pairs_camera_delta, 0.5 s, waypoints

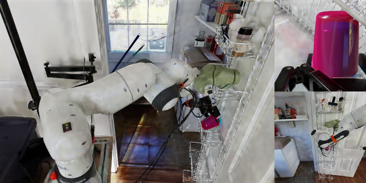R 462 180 1031, 43 90 7, -23 3 97, 82. Camera 669, 1 -84 -54

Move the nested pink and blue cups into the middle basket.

position x=-1 y=-3 z=+0 rotation rx=-0.6 ry=+0.1 rz=-0.1 grip=-41
